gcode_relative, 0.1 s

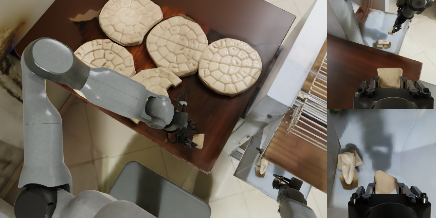R 514 -454 -274, 38 -3 -93, 8 -99 7, 42. L 412 -22 74, 18 -52 -84, -95 -32 0, 45. Camera 133 -38 1217, 27 16 -95, 51 -86 0

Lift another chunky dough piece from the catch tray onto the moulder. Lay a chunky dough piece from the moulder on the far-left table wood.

T1 G91 G1 X0.0 Y0.0 Z0.0 A0.0 B0.0 C0.0 S40.0
T2 G91 G1 X2.0 Y0.8 Z0.4 A0.0 B-0.1 C0.2 S43.7
